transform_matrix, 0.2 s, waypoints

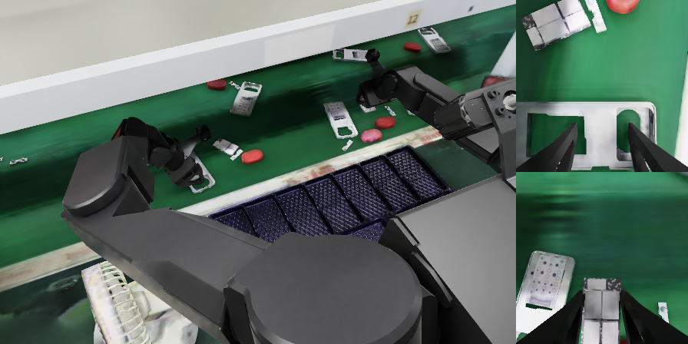R 603 -316 56, 61 2 -79, 1 -100 -2, 37. L 556 197 19, 10 -47 -88, -98 -18 -1, 50. Camera -59 288 747, 59 -25 -77, -39 -92 0
right matrix: 0.789 0.010 0.614 0.603 -0.002 -1.000 0.019 -0.316 0.614 -0.016 -0.789 0.056; gripper: 0.037
left matrix: 0.149 -0.984 0.097 0.556 -0.867 -0.177 -0.466 0.197 0.476 -0.015 -0.879 0.019; gripper: 0.050

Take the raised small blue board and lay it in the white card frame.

right matrix: 0.708 0.039 0.705 0.593 0.019 -0.999 0.036 -0.294 0.705 -0.012 -0.709 0.080; gripper: 0.033
left matrix: 0.139 -0.984 0.112 0.562 -0.854 -0.176 -0.490 0.197 0.502 -0.027 -0.865 0.049; gripper: 0.051
